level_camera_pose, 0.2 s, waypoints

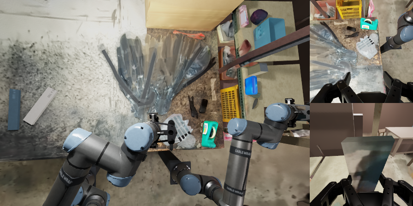R 834 712 6, 85 52 -1, -1 0 -100, 71. L 119 736 -68, 32 95 -1, -1 -1 -100, 87. Camera 1197, 15 99 7, 99 -15 0
R709678251585552499499500400071 L530684233532595499499499400087

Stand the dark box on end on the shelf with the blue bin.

R715680251587550499499500400031 L530684233532595499499499400088
